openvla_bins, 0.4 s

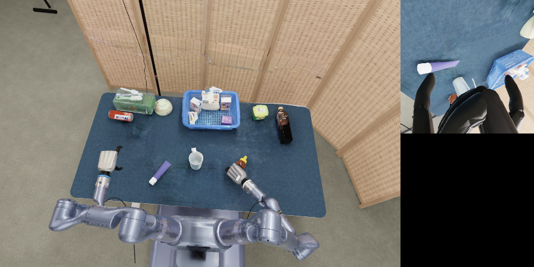R 210 225 1389, 8 33 94, -83 -51 24, 89, tips -37 79 130, -49 152 135, -46 76 90, -56 72 72, -63 75 51. L -414 129 1262, 55 1 84, 0 -100 1, 96, tips 30 74 132, 43 155 136, 39 78 82, 46 79 64, 56 80 46. Camera 1359, 2 -47 -88

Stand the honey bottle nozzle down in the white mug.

128 128 128 129 129 127 129 132 138 120 127 113 129 128 128 128 128 128 128 128 128 128 128 128 128 128 128 128 253 128 128 128 128 128 128 128 128 128 128 128 128 128 128 128
